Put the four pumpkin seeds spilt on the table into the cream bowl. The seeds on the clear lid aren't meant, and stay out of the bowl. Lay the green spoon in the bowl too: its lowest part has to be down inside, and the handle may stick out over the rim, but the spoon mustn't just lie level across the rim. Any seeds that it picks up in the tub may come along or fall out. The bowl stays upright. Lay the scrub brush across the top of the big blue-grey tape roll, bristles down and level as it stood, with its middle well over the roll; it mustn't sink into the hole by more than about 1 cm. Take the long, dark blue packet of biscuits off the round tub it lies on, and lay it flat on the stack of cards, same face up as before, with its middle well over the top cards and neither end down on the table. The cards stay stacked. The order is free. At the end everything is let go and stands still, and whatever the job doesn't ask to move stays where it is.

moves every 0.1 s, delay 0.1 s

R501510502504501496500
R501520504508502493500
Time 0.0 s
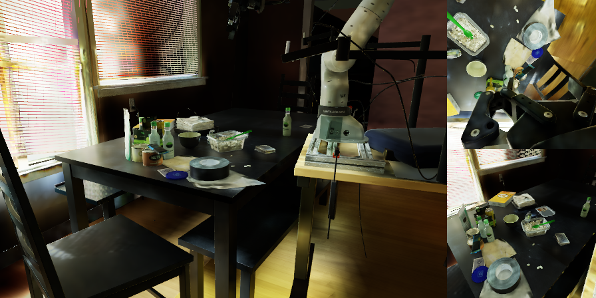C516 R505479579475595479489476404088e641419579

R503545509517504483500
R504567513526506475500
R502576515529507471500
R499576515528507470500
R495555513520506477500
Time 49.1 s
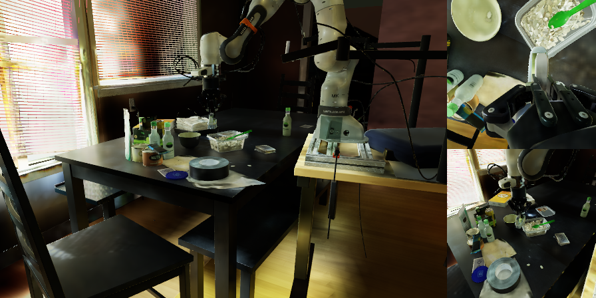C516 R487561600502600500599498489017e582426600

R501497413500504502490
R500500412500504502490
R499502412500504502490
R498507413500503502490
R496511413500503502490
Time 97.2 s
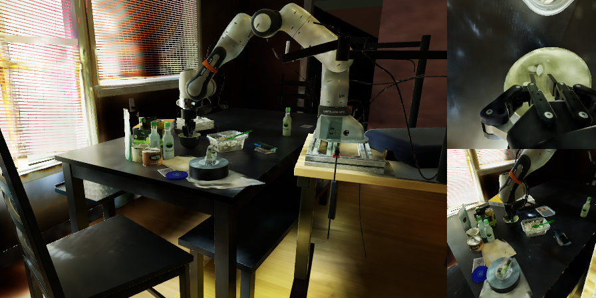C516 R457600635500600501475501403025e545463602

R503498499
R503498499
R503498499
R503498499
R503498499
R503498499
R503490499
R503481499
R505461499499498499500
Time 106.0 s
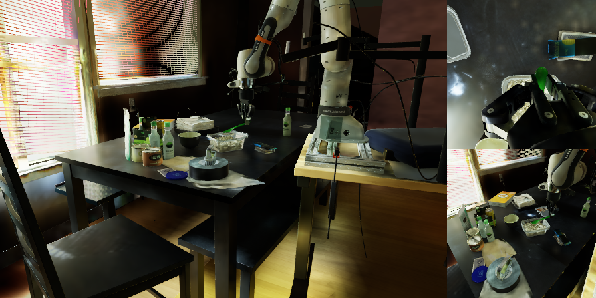C516 R527574637503600500546499411020e589422599

R432448489508501487490
R423466490509501485490
R417480492510501483490
R412495495510502483490
R408506497510502483490
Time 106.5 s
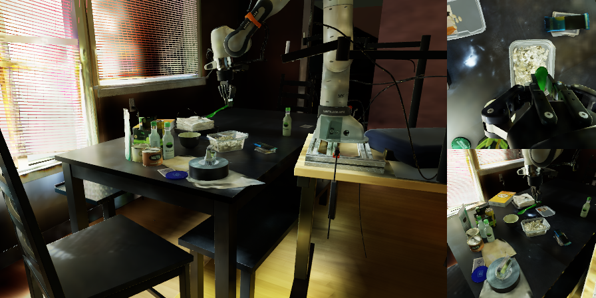C516 R504552629515599507547499412020e589422593

R415517501509502485490
R422524504508502488490
R443526508507502491490
R461525512506502493490
R477519513506502494490
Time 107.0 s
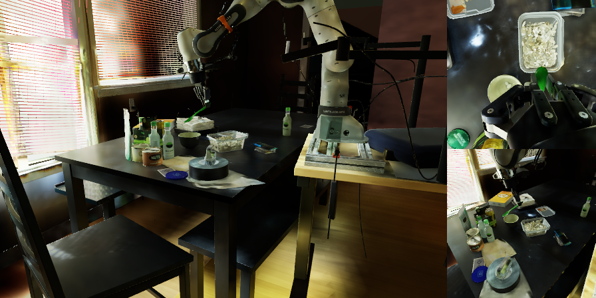C516 R479554624527596512547498412020e566434594

R487513513505502496490
R491508512505502497490
R494505511505502497490
R495505510505502497490
R496505510505502497490
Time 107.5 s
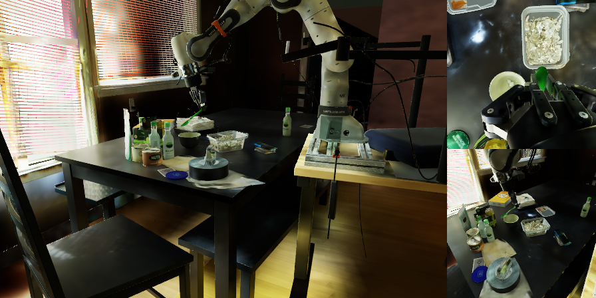C516 R475557625529595512546497412020e561439595

R496506510505501497490
R496507508504501498490
R496506505
R497503502
hold
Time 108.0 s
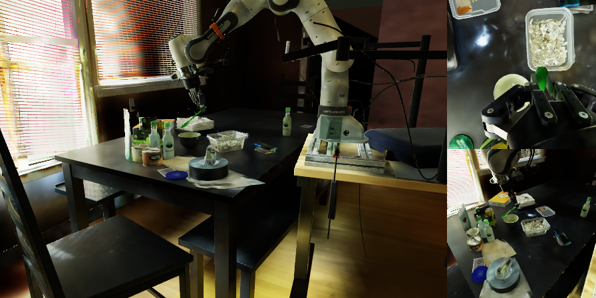C516 R475559628532594516545500411020e559441595

R500497499
R501497499
R502498499
R503498500
R503498500
R503498500
R503498500
R503498500
R503499500
R503505503
R503511506
R504519514
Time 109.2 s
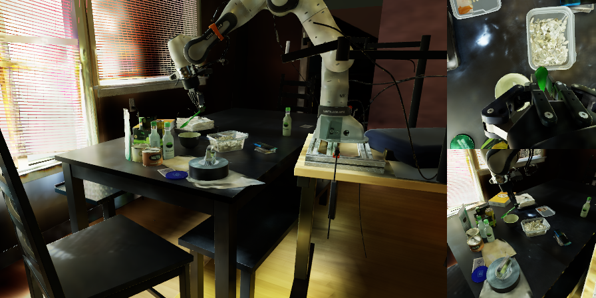C516 R474559628532593516545500411020e558442596

R502526521
R499534528
R497539533
R496542533
R494542532
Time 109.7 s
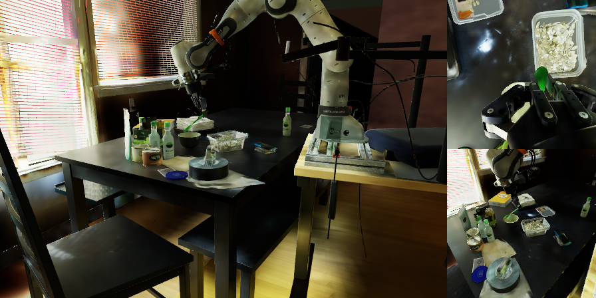C516 R477566635533593516543500410020e557444599

R492539526500497501490
R489537521500497502490
R487534514500497502490
R487531509500497502490
R488526507500497501490
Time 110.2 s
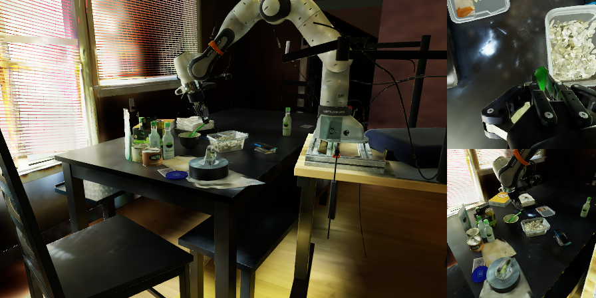C516 R478577642533593515543499410020e553449602

R488521506500497501490
R488517507500497502490
R488514507500498502490
R488511507500498502490
R489510507
